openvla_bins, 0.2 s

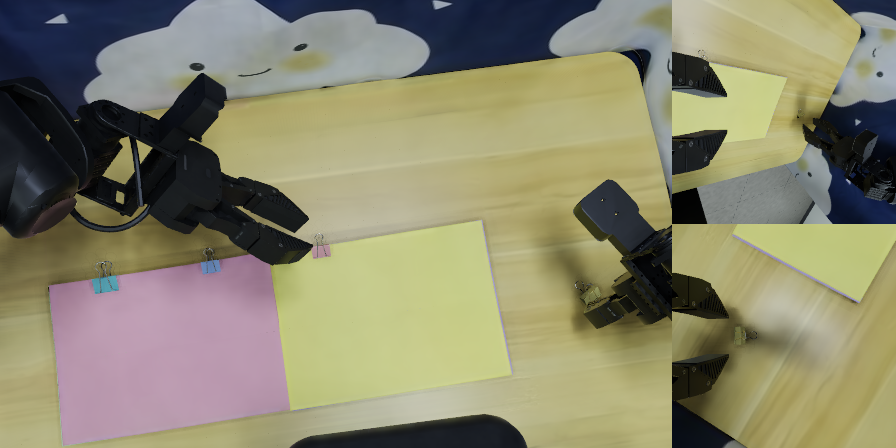R 353 95 964, 0 22 98, 78 -62 14, 43. L -45 13 855, 76 36 54, 14 72 -68, 39. Camera 1018, 0 -22 -98

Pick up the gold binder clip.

128 131 145 129 129 128 102 128 128 128 128 128 128 94
